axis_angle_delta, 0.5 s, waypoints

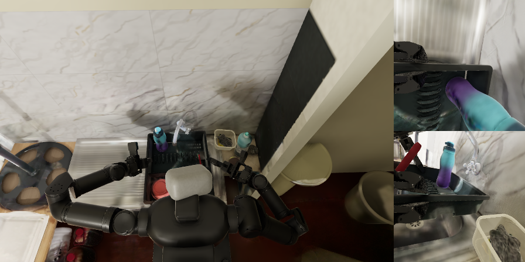R 407 -124 114, 57 73 -38, 2 -47 -88, 17. L 434 250 91, 56 -16 -81, 2 -98 21, 14. Camera -158 -23 1375, 52 -2 -85, -4 -100 1

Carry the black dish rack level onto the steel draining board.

right position: 0.0 0.1 0.8; rotation: 0.56 -0.79 0.24 0.4; gripper: 0.0
left position: 0.4 -0.5 1.2; rotation: -0.25 -0.91 -0.32 1.3; gripper: 0.0
